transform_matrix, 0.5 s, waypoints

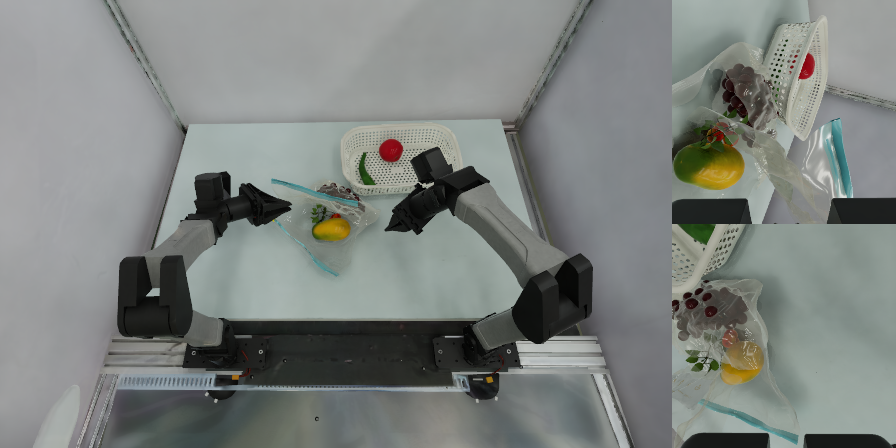R 254 -98 182, 25 37 -89, -65 -62 -44, 0. L 326 153 171, 52 -77 -38, 36 -20 91, 13. Camera -177 1 955, 50 3 -87, 0 -100 -3
right matrix: 0.721 -0.648 0.245 0.254 -0.687 -0.624 0.373 -0.098 -0.089 -0.438 -0.895 0.182; gripper: 0.000
left matrix: 0.776 0.364 0.515 0.326 0.606 -0.203 -0.769 0.153 -0.175 0.909 -0.378 0.171; gripper: 0.013

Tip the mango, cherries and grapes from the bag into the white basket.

right matrix: 0.724 -0.646 0.243 0.254 -0.684 -0.626 0.373 -0.097 -0.089 -0.436 -0.895 0.183
left matrix: 0.872 0.458 0.176 0.296 0.367 -0.369 -0.854 0.198 -0.326 0.809 -0.490 0.091; gripper: 0.054
